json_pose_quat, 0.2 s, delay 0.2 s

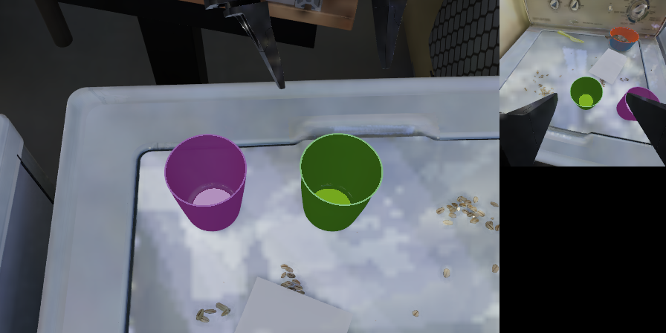R 466 105 171, 75 17 -64, 22 -98 0, 86. Camera 758 37 558, -45 0 -89, 0 100 0
{"arm": {"position": [0.466, 0.105, 0.171], "rotation": [0.049, -0.899, -0.100, -0.423], "gripper": 0.086}}

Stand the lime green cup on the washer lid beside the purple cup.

{"done": true}
